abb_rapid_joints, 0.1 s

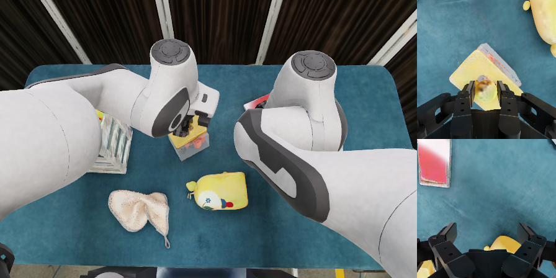R joints 5 -5 4 -146 1 140 19, 444 -179 167, 0 0 -100, -83 -56 0, 85. L joints -4 9 -18 -132 5 141 32, 484 53 136, 0 0 -100, -98 21 0, 32. Camera 180 -31 841, 35 2 -94, 5 -100 -1
T_ROB_R: MoveAbsJ [4.6,-5.5,4.5,-145.6,0.9,140.1,19.4], vmax, fine, tool0;
T_ROB_R: g_MoveTo 85.0;
T_ROB_L: MoveAbsJ [-3.9,9.5,-18.3,-132.4,4.6,141.3,31.8], vmax, fine, tool0;
T_ROB_L: g_MoveTo 31.6;

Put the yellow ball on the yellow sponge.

T_ROB_L: MoveAbsJ [-3.9,9.8,-18.2,-132.5,4.8,141.7,31.7], vmax, fine, tool0;
T_ROB_L: g_MoveTo 52.5;
